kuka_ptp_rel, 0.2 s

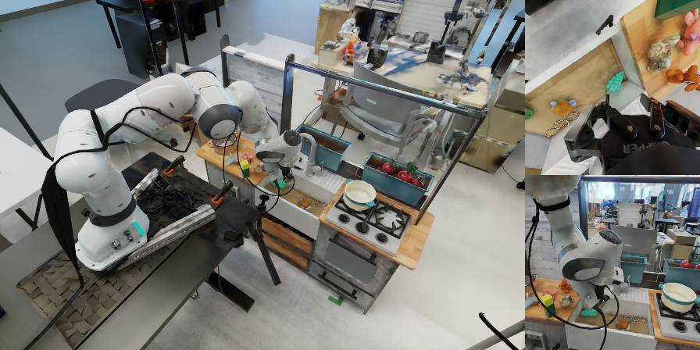R joints -31 68 16 -89 24 163 -20, 658 -161 173, 27 27 -93, 44 82 37, 67. Camera -171 -677 1152, 56 42 -71, 60 -80 0

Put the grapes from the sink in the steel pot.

PTP_REL {A1 -0.19, A2 4.07, A3 0.38, A4 4.16, A5 -0.27, A6 -0.88, A7 -0.98}
GRIP(67.2)
